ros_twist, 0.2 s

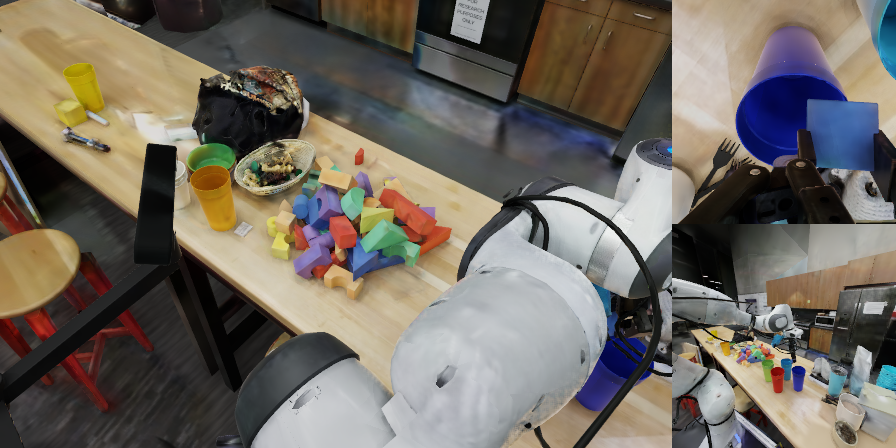R 360 -229 212, 8 -20 -98, 89 45 -2, 35. Camera -196 -18 871, 61 31 -73, 44 -90 -1

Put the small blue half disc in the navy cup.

twist: {linear: {x: -0.029, y: -0.081, z: -0.020}, angular: {x: 0.02, y: 0.01, z: -0.02}}
gripper: {position: 0.000}
